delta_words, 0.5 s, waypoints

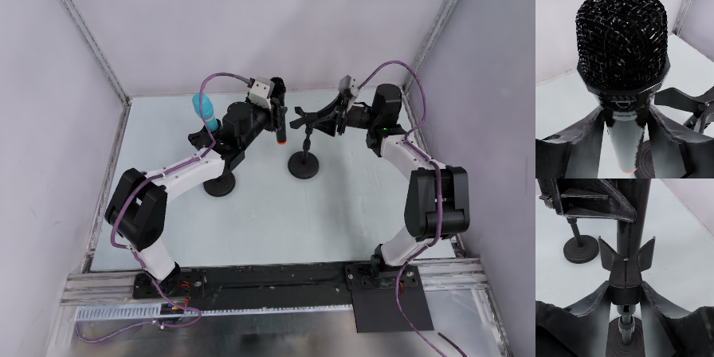R 123 682 577, -96 6 27, 27 1 96, 26. L 20 664 611, 54 5 84, 84 -10 -53, 36. Camera 937, -1 87 49, 100 1 0

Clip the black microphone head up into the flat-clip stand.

R close 26 L up 18 tipaway 2 tipright 2 close 36
